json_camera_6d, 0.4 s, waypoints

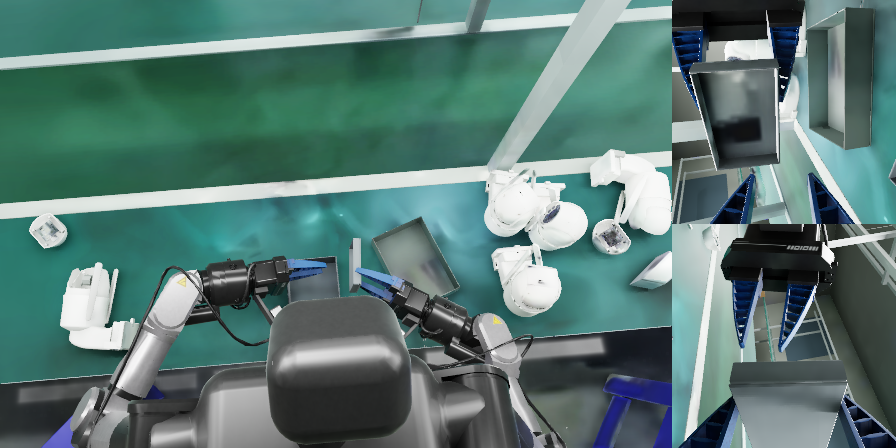R 49 109 1161, -90 -44 8, 11 -40 -91, 59. L -38 93 1180, 94 -10 32, -25 41 88, 31. Camera 1331, -1 -32 -95
{"right": {"position": [0.049, 0.109, 1.161], "rotation": [-0.432, 0.807, -0.403, 0.110, -0.396, -0.911], "gripper": 0.059}, "left": {"position": [-0.038, 0.093, 1.180], "rotation": [0.216, 0.908, -0.360, -0.250, 0.408, 0.878], "gripper": 0.031}}

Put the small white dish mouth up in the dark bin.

{"right": {"position": [0.036, 0.111, 1.155], "rotation": [-0.442, 0.761, -0.475, 0.235, -0.413, -0.880], "gripper": 0.044}, "left": {"position": [-0.035, 0.091, 1.179], "rotation": [0.218, 0.904, -0.367, -0.242, 0.414, 0.877], "gripper": 0.032}}
